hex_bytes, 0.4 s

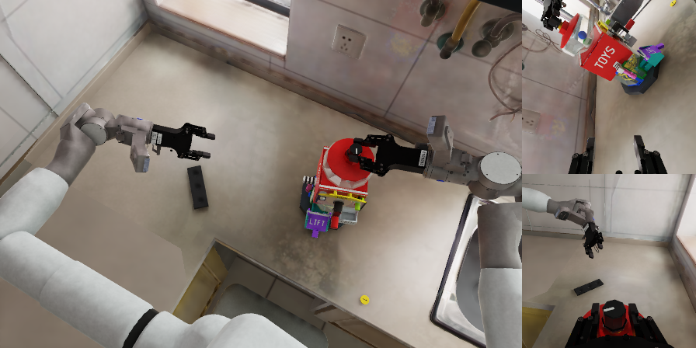R 209 678 358, -91 24 33, 34 -1 94, 35. L -136 789 429, 95 30 -8, -30 78 -55, 47. Camera 1024, 0 91 41, 100 0 0

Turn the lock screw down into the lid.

7FF7F27FB7FF8077FDD05800800800800800800530
